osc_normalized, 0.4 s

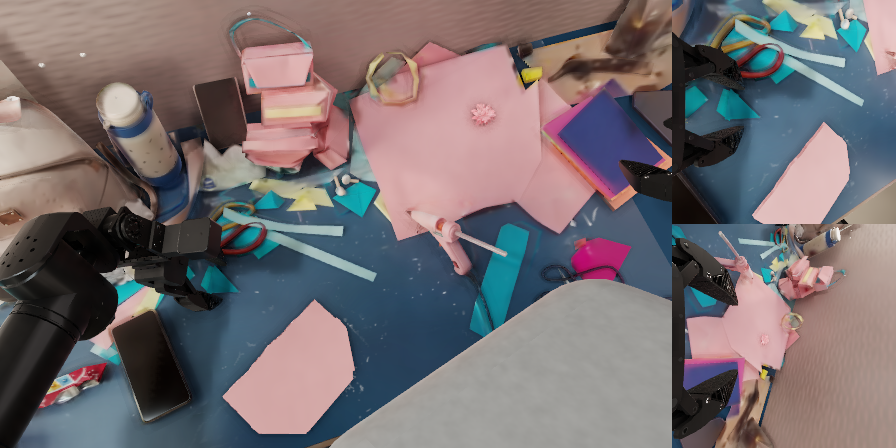R 377 -447 234, 75 30 -59, 38 -93 0, 92. L 431 170 9, -14 -39 -91, -94 33 0, 56. Camera 151 58 873, 34 -11 -93, -31 -95 0

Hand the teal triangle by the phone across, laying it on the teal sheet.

[0.000, 0.000, 0.000, 0.000, 0.000, 0.000, -1.00, 0.014, 0.029, 0.001, 0.000, 0.000, 0.000, -0.23]
